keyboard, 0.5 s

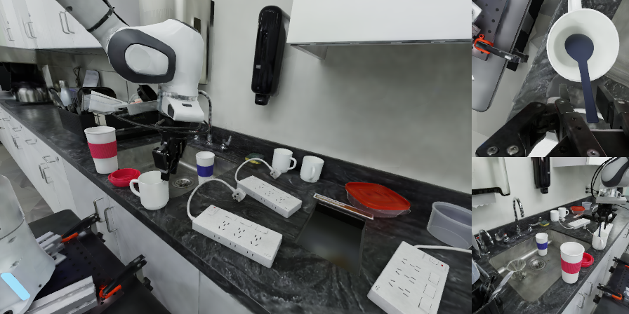R -161 253 470, -15 99 2, 19 1 98, 31. Camera 513, 3 38 93, 100 -8 0

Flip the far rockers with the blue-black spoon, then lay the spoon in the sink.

-
